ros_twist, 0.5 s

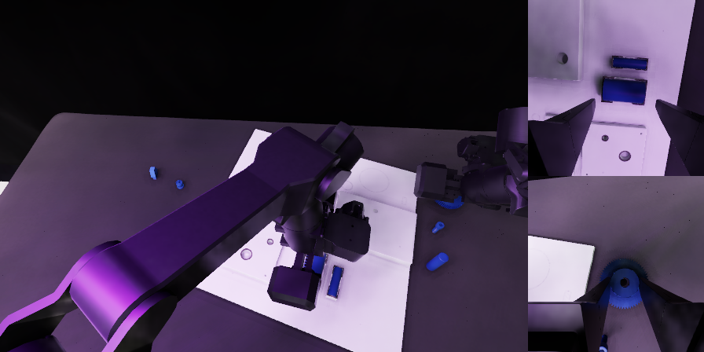R 491 -320 42, 49 -7 -87, -15 -99 0, 31. L 331 -35 68, -4 -21 -98, -97 23 -1, 70. Camera 153 27 540, 58 4 -82, 6 -100 0

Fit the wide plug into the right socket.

right_twist: {linear: {x: -0.001, y: 0.000, z: -0.001}, angular: {x: 0.00, y: 0.01, z: 0.00}}
right_gripper: {position: 0.027}
left_twist: {linear: {x: 0.026, y: 0.087, z: 0.002}, angular: {x: 0.06, y: -0.04, z: 0.66}}
left_gripper: {position: 0.069}
